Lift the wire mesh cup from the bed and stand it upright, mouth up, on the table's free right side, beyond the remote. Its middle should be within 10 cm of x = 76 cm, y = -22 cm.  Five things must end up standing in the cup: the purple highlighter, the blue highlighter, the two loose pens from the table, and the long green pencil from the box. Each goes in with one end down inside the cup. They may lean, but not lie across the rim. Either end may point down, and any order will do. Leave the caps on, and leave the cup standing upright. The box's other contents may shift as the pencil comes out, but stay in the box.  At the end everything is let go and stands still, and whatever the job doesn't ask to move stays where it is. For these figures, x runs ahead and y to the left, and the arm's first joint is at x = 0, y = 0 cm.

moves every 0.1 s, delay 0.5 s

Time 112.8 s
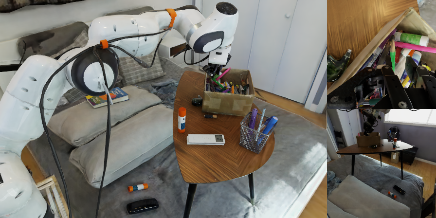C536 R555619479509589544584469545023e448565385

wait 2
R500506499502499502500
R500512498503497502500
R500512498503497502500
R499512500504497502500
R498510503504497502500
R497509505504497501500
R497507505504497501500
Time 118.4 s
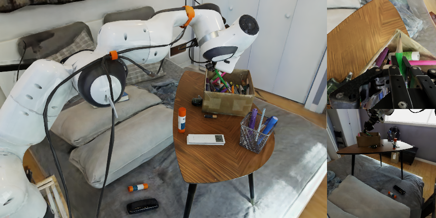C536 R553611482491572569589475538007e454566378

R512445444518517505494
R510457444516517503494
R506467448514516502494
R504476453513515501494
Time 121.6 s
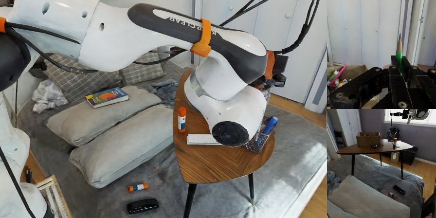C536 R574574406552500585585496448007e429534345

R504499484503506499494
R504499484503506499494
R503499487502505499494
R502499489501504499494
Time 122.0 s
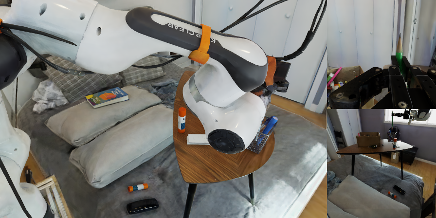C536 R575574402556498583583499444007e428533345

R501498491501504499494
R501498492501504499494
R501498493501504499494
R501498493501504499494
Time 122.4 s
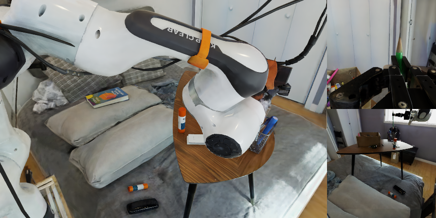C536 R576575399558496581581500442007e428533344

R501499494500503499494
R500500496
hold
hold
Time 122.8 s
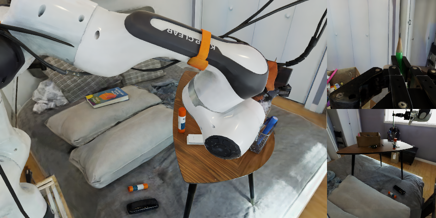C536 R576575399559496581581500441007e428533344

hold
hold
hold
hold
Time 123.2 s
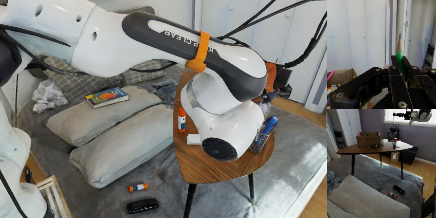C536 R576574397560495580580500440007e427533344

hold
hold
hold
hold
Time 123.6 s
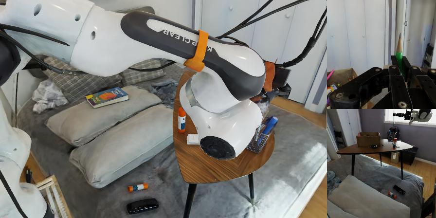C536 R576574397561495579579500439007e427533344

R499501496503500499494
R497502493506500498494
R496516491507499498494
R495530492507498497494
R497542495505498498494
R499549498503498498494
R501537500
R502536501
R502536501
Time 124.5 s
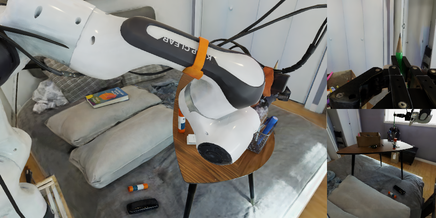C536 R576576395562492578578502438007e427533344

R501527501
R501530500
R502531500
R502530500
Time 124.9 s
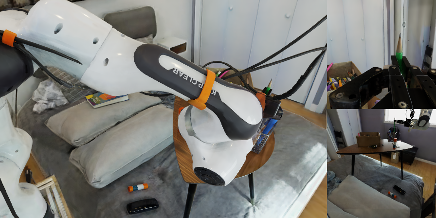C536 R575589394562490578579502438007e432535343

R502528500
R502521500
R502514501
R501507501
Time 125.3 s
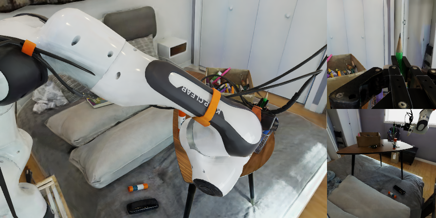C536 R575599394561490578579502438007e436537344

R501502501
R501500501502499499516
R501499501502499499516
R501499501502499499516
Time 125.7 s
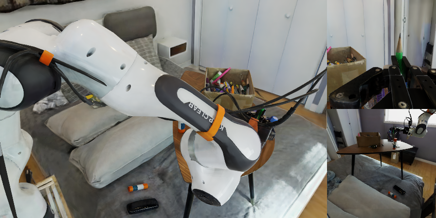C536 R575607394561490578579502438007e440540344

R501500501502499499507
R502501500
R502502499
R502501499
